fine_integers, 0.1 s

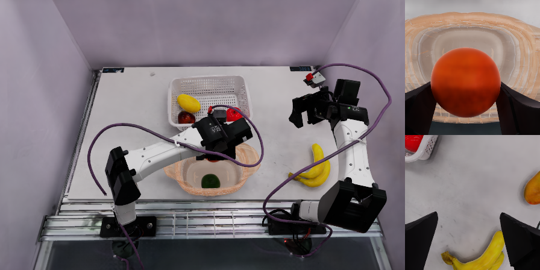R 340 -326 218, 69 32 -65, 41 -91 -1, 84. L 203 -11 181, 49 2 -87, 1 -100 -2, 73. Camera -172 19 959, 50 1 -86, -1 -100 -2
33991,-32556,21777,-26393,-5686,-12104,8353,20311,-1122,18094,-30209,-46,-7867,7288

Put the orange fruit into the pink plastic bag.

33976,-32559,21773,-26393,-5700,-12109,8400,20170,-1139,17288,-30290,-36,-7890,3223
